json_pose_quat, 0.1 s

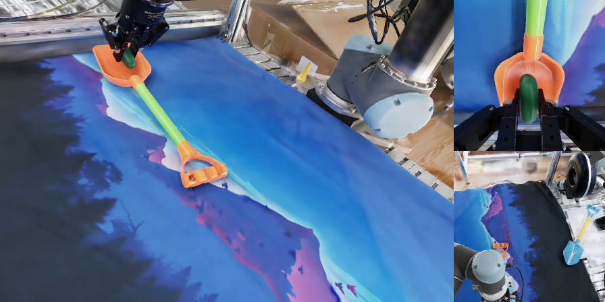R 425 -296 52, -3 -33 -94, 100 -8 -1, 25. Camera 837 286 430, -66 -44 -62, -70 66 27
{"arm": {"position": [0.425, -0.296, 0.052], "rotation": [0.113, 0.722, 0.671, -0.128], "gripper": 0.025}}

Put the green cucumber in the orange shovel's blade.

{"arm": {"position": [0.425, -0.297, 0.044], "rotation": [0.112, 0.722, 0.671, -0.127], "gripper": 0.000}}
